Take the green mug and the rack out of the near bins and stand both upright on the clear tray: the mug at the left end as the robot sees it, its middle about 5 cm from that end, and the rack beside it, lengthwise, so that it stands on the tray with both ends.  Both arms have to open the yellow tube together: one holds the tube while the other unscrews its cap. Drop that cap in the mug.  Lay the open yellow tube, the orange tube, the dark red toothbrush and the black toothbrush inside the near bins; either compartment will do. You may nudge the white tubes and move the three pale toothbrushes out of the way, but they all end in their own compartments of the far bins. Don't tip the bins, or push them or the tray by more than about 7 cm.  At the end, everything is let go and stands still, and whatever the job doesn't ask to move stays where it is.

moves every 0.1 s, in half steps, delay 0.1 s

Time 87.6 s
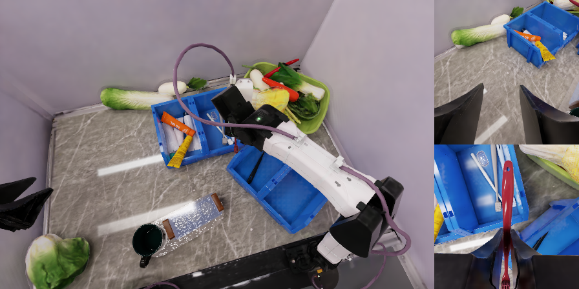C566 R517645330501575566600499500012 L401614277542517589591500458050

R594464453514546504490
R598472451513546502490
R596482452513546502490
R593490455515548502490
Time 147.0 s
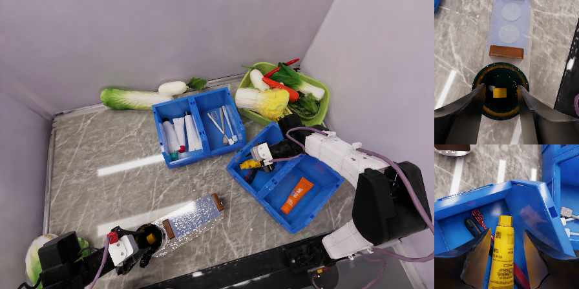C566 R529670307415550483466474591048 L451658247571551548557499418045

R528358496 L487404483
R529358491 L491402478
R525400486 L497432478498504494500
R522442483493500498500 L506464479498504492500
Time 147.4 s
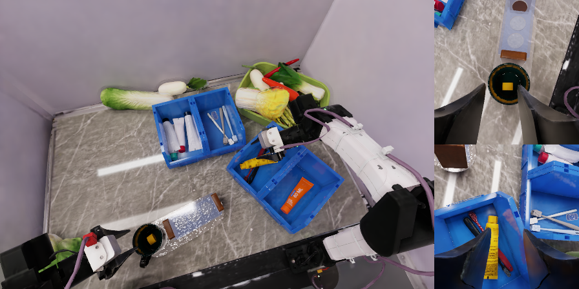C566 R530649310415550485467471590048 L447643247569552551558502419045

R517478480493500498500 L511492482498504492500
R515490489 L509498489500504494500
R512488498 L505496496503504495500
R511488503 L504494499505502496500
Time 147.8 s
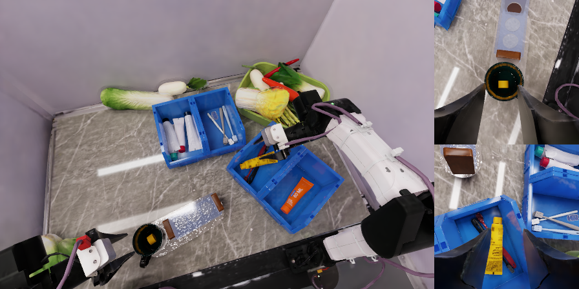C566 R531646307416550482466476591048 L448641244570553548557499418045

R509488503 L502494501505502496500
R506488505 L502496501
R503490503
R501494502
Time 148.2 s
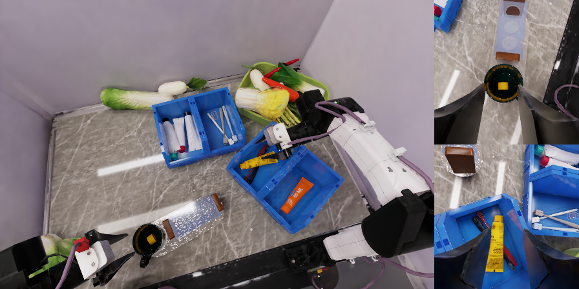C566 R533645308415550483466475591048 L448640244571550549556500417045

hold
hold
hold
hold
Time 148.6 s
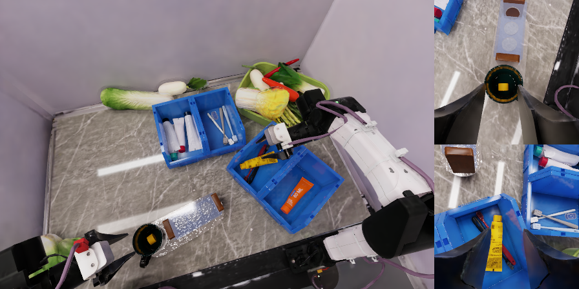C566 R533644307415551483466474591048 L448640245572550549556500417045

hold
hold
hold
hold
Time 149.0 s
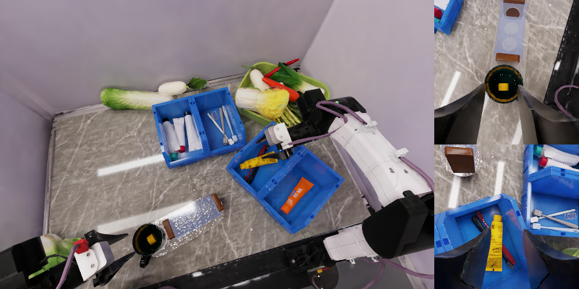C566 R533644308415551483466474591048 L448640244571550549556500417045

hold
hold
hold
hold
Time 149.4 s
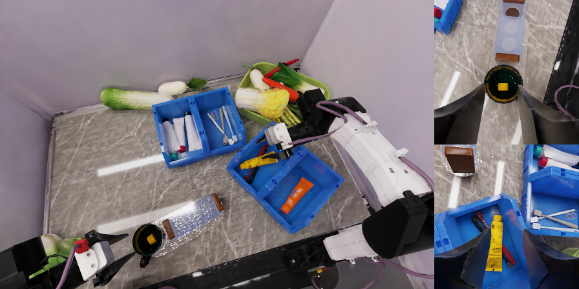C566 R533644308415551483466474591048 L448640244572550549556500417045

hold
hold
hold
hold
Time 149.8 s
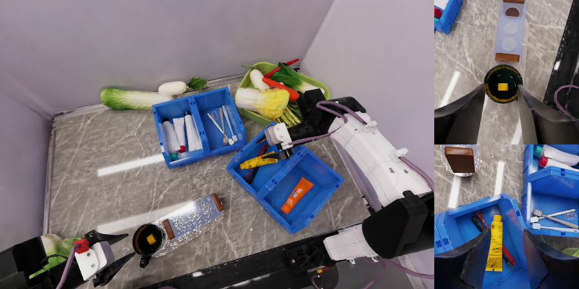C566 R533644308415551483466474591048 L448640244572550549556500417045

done
